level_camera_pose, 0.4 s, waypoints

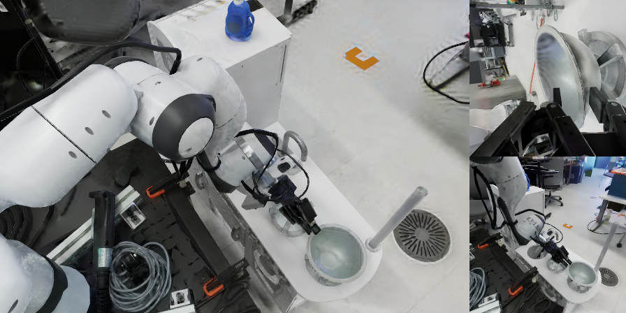R 208 1005 380, 61 42 -67, -28 91 32, 36. Camera 1113, 0 86 52, 100 0 0
R552751345561542433472591532036

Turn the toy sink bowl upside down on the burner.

R554754345561544434470590532036
